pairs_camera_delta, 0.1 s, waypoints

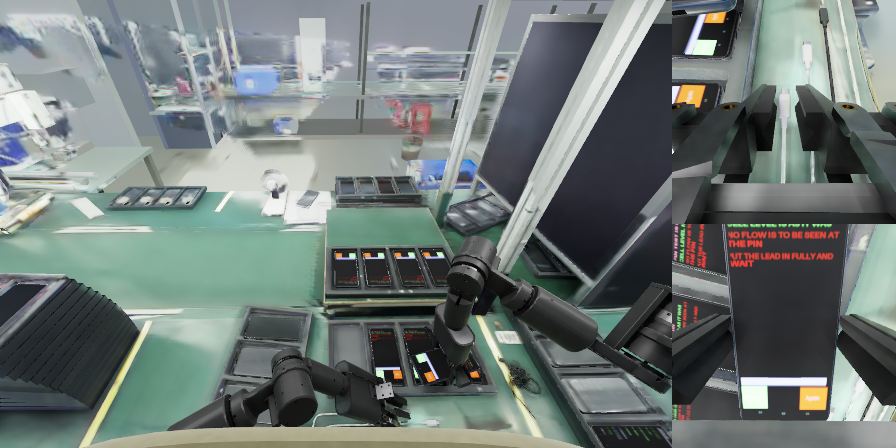R 274 353 686, 15 75 64, 25 60 -76, 74. L 153 433 633, 70 55 46, 5 60 -80, 16. Base. Camera 753, 0 -80 -61

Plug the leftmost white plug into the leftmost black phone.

R: position x=+1 y=+0 z=+0 grip=-11 | L: position x=+4 y=+2 z=+4 rotation rx=+0.5 ry=-0.2 rz=+0.0 grip=+2 | base forward=+0 left=+0 turn_left=+0.0
